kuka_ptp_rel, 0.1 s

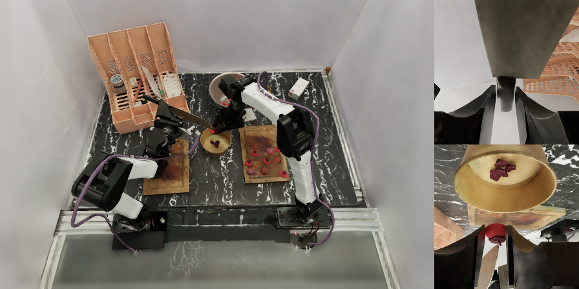R joints 33 125 110 -70 -16 109, 338 6 115, -8 27 -96, -97 -25 1, 26. L joints -26 85 21 66 -17 109, 380 209 225, 99 -16 4, 9 30 -95, 22. Camera -203 23 971, 48 -1 -88, -4 -100 -1

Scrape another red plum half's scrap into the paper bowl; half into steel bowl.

R: PTP_REL {A1 0.03, A2 -0.04, A3 -0.06, A4 0.03, A5 -0.91, A6 0.03}
R: GRIP(23.5)
L: PTP_REL {A1 -0.07, A2 0.05, A3 0.02, A4 0.06, A5 0.00, A6 0.00}
L: GRIP(0.0)
